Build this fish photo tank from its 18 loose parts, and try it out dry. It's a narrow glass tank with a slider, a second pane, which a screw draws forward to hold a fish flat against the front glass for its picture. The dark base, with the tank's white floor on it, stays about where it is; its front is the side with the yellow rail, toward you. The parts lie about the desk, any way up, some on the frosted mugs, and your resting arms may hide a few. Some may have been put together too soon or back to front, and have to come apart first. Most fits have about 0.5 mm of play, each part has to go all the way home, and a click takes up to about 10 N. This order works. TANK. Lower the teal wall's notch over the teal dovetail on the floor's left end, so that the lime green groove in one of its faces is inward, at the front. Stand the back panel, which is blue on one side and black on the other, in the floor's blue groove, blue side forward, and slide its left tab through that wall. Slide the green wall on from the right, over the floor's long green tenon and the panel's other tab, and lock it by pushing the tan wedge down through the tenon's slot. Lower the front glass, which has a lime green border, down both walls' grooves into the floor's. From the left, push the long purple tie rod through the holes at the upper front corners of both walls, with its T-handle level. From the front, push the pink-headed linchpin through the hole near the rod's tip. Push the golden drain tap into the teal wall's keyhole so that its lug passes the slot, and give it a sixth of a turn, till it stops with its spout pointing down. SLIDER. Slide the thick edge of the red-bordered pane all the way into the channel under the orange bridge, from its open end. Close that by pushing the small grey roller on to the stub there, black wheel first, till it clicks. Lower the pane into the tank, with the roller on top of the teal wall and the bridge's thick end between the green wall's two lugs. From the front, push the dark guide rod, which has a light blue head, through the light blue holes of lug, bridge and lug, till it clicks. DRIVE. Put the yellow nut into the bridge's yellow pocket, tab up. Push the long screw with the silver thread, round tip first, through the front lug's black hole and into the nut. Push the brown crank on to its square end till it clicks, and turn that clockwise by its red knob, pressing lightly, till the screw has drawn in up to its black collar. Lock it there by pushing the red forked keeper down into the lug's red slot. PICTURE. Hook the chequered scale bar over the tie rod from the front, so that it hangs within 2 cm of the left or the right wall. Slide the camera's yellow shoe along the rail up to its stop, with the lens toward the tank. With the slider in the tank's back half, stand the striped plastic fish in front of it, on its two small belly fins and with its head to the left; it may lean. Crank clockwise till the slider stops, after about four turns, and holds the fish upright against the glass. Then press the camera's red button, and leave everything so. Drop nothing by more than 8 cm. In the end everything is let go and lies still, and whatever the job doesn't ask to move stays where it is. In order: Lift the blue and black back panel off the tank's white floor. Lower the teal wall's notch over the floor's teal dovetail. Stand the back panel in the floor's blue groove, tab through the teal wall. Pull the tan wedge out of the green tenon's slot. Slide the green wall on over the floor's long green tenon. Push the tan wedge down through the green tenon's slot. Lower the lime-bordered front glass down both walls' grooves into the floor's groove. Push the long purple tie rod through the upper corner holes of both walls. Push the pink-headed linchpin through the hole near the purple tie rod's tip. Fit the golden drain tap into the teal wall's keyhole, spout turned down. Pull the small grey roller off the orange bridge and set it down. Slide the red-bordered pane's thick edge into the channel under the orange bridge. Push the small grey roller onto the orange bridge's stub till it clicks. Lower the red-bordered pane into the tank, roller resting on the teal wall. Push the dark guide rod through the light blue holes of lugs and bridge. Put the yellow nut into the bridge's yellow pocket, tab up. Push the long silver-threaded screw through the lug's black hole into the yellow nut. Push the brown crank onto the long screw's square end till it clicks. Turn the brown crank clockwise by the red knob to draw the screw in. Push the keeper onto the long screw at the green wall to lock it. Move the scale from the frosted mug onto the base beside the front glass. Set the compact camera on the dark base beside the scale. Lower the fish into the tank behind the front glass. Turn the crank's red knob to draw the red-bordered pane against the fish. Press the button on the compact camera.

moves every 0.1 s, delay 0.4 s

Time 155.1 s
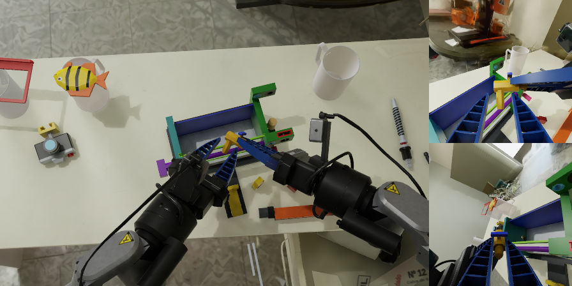C574 R510734318417519552539586531017e609695234 L505738317556525579583486446035e413712222

L491495486
L486496484
L485497485
L486496484
L486496484
L490499491
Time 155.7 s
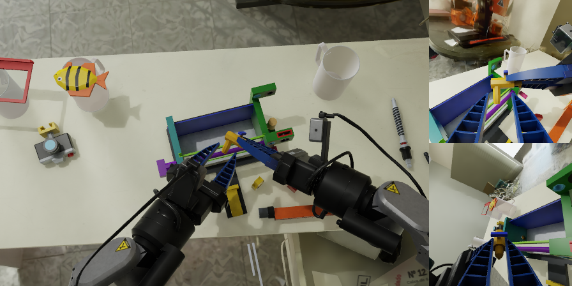C574 R510734318417519552539586531017e609695235 L504736313556524579583485446035e411711219

L495501497
L497500500
L497500500
L497500500
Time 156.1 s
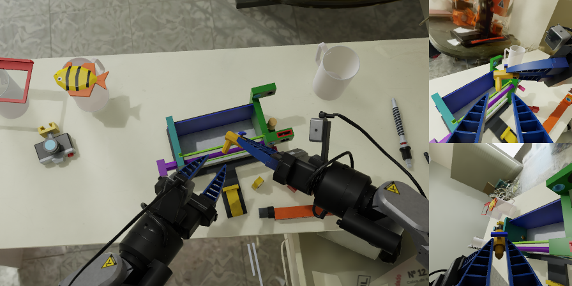C574 R510734318417519552539586531017e609695235 L499734307556525579583485446035e408708213

L497501500
L498501501
hold
hold
hold
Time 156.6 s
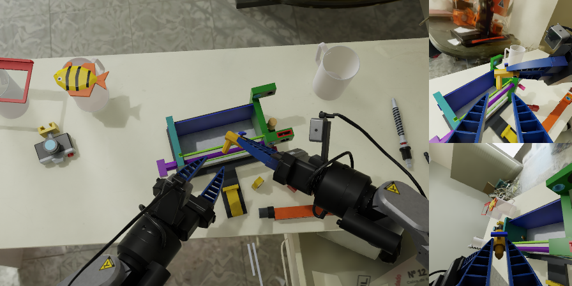C574 R510734318417519552539586531018e609695235 L499734307556525579583486446035e407708212

hold
R500502496502496499490 L500498498501504502508
R500503492504492497490 L500497496502507504508
R501506487508487494490 L500495493505513507505
R501507481511482493490 L501493490507518509500
R501508478512478492490 L499492489508523512500
R501507476513476490490 L499493487509526514500
R499502478513478492490 L498495487510526515500
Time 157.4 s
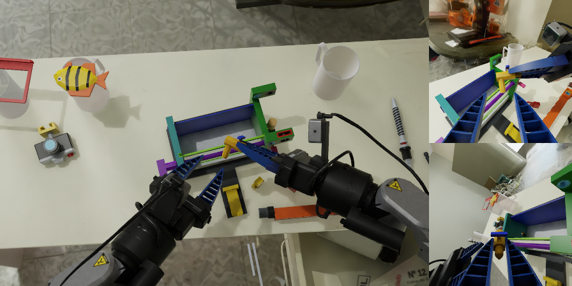C574 R509735315413519545539584539018e609693236 L498733306560525576579491440042e402703216

R497497479511480495490 L499497486509525514500
R496495482509484497490 L500501488508521513500
R496493487508487498490 L501504490507518512500
R497494491505491499490 L503505491506515509500
